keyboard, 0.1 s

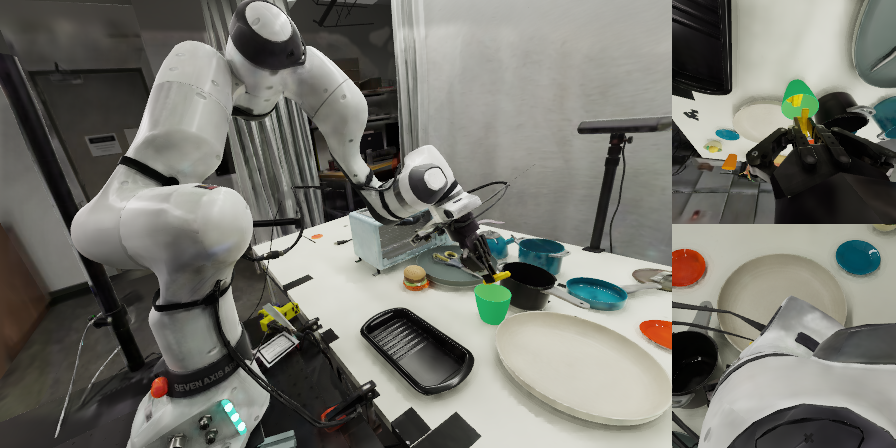R 312 380 566, 36 88 -30, 63 0 78, 20. Camera 504, -5 32 95, 99 16 0

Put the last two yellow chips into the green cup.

> f9 x20
